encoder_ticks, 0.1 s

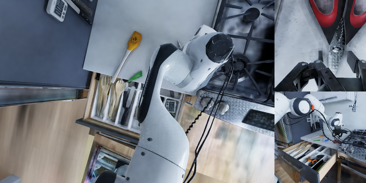R joints -13 48 7 -73 10 134 -48, 797 -79 13, 22 16 -96, -53 85 2, 48. Camera 580 -33 663, -7 18 -98, 31 -93 -19
1897,2599,2130,1214,2157,3574,1499,48

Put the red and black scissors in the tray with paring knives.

1905,2604,2125,1214,2152,3591,1509,6
